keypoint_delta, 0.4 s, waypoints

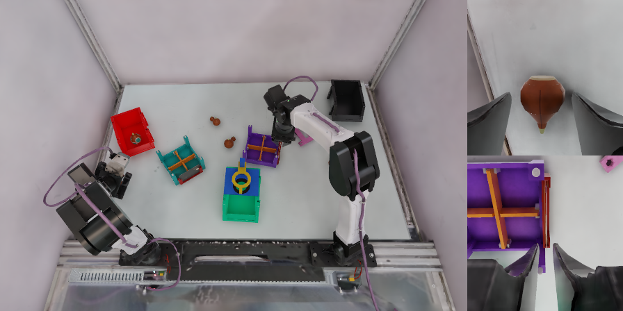R 148 867 551, 8 94 33, 98 -1 -20, 15. L -461 938 432, -3 70 72, 89 34 -30, 63. Camera 968, -2 87 50, 100 3 0

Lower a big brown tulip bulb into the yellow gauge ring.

R502485496494497510503498508 L501500502496500501505501500
